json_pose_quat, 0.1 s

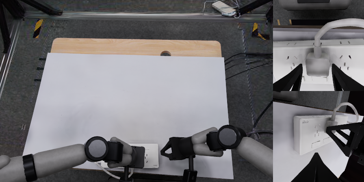R 285 -50 89, -11 69 -72, -11 71 70, 0. L 264 57 47, 0 -8 -100, 3 100 -8, 45. Camera 197 -9 894, 36 7 -93, 5 -100 -6
{"right": {"position": [0.285, -0.050, 0.089], "rotation": [0.030, 0.074, -0.923, -0.376], "gripper": 0.000}, "left": {"position": [0.264, 0.057, 0.047], "rotation": [0.002, 0.014, 0.999, -0.040], "gripper": 0.045}}

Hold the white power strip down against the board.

{"left": {"position": [0.266, 0.059, 0.047], "rotation": [0.002, 0.013, 0.999, -0.040], "gripper": 0.050}}
